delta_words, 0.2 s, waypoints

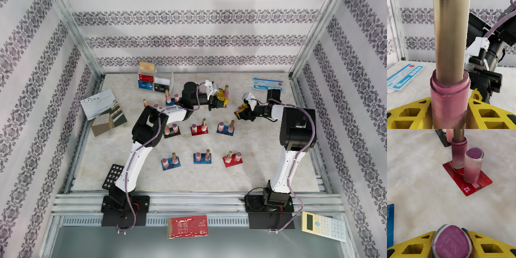R 220 905 622, -75 52 40, 50 6 86, 23. L 142 808 632, 100 0 9, 9 -1 -100, 24. Camera 957, -1 87 50, 100 2 0

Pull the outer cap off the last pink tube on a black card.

R right 6 down 6 away 8 tipaway 3 tipright 1 close 23 L right 1 down 1 near 1 tipaway 0 close 24
